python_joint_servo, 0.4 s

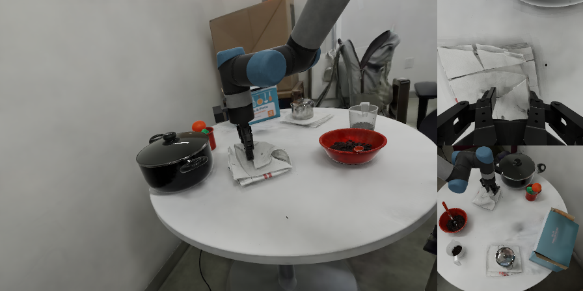R joints -188 -45 93 -138 -90 -63, 673 40 56, 0 0 -100, 82 -58 0, 39. Camera 221 449 361, 76 -51 -40, -62 -75 -22
arm.servo_j([-3.282, -0.784, 1.628, -2.412, -1.571, -1.097])
arm.gripper.move(0.039)

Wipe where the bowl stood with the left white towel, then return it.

arm.servo_j([-3.308, -0.756, 1.566, -2.377, -1.572, -1.123])
